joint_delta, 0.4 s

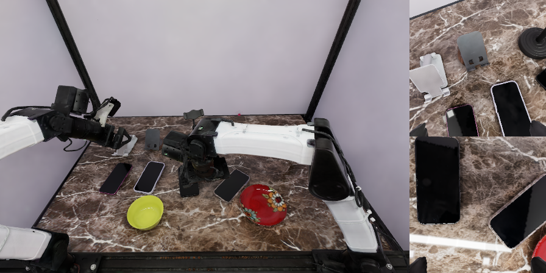R joints 72 127 116 -74 21 56, 222 0 120, 36 -4 -93, 17 -98 11, 94. L joints -12 71 59 -35 8 10, 338 301 206, 63 -29 -72, -42 -91 -1, 95. Camera -179 -7 635, 76 1 -65, 0 -100 -2

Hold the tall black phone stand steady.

R508430462552540505501 L500500500500500500501
